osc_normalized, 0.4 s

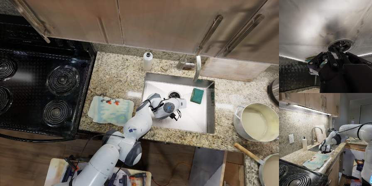R 672 -522 -152, 42 -33 -85, 62 78 0, 26. Camera 294 -253 1131, 30 3 -95, 12 -99 0

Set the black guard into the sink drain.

[-0.004, -0.001, 0.003, 0.000, 0.000, 0.000, 0.40]
